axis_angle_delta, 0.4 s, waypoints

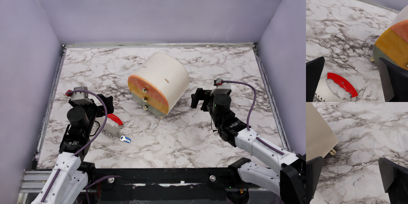R 325 -187 156, 95 12 -30, 7 -98 -17, 91. L 293 254 188, 98 -11 -15, -6 -94 33, 91. Camera -164 38 965, 49 0 -87, -1 -100 0

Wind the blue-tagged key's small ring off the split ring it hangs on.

left position: -0.1 -0.4 -1.7; rotation: 0.83 0.43 -0.35 12.4; gripper: 8.6
